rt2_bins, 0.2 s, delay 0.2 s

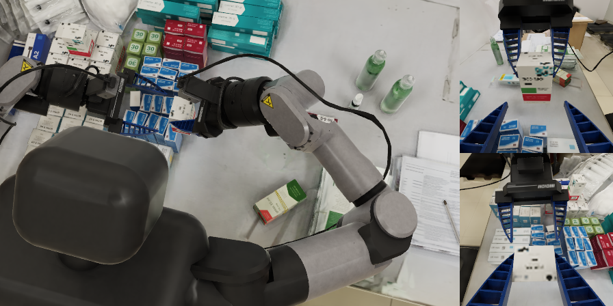R 340 -14 252, -3 77 -63, 100 4 0, 50. L 337 42 221, 7 -95 -30, -100 -7 0, 81. Camera -39 -217 1338, 28 7 -96, 25 -97 0

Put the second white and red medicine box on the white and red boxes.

0 128 128 128 128 128 128 234 128 118 125 128 128 128 51
